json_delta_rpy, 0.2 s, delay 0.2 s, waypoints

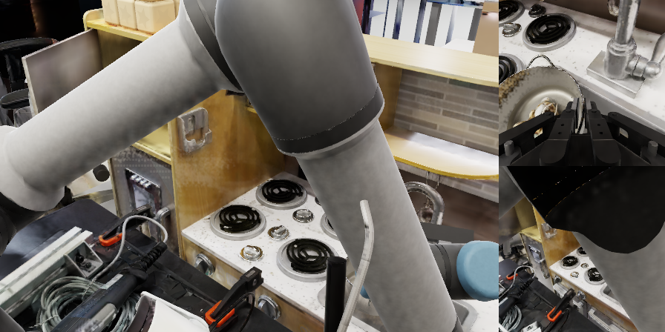R 661 -243 47, 50 50 -70, 61 -78 -13, 7. Camera -23 -475 656, 63 60 -49, 69 -73 0

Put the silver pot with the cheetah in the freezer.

{"arm": {"position": {"x": -1.4, "y": -1.5, "z": 50.9}, "rotation": {"roll": 0.1, "pitch": -0.2, "yaw": 0.2}, "grip": 0.00}}
